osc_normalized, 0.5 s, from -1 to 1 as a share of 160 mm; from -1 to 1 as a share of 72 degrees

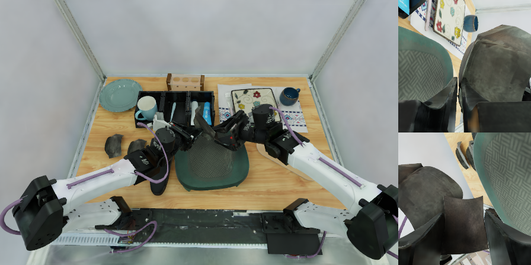R 254 -33 222, 47 71 -52, -41 -35 -84, 45. L 277 32 209, 84 -45 -31, 16 -34 93, 6. Camera -112 13 856, 51 2 -86, 2 -100 -1

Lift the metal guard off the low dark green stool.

[0.172, 0.108, 0.064, -0.011, -0.004, -0.014, 1.00, -0.180, -0.141, 0.004, 0.003, -0.004, 0.004, 1.00]
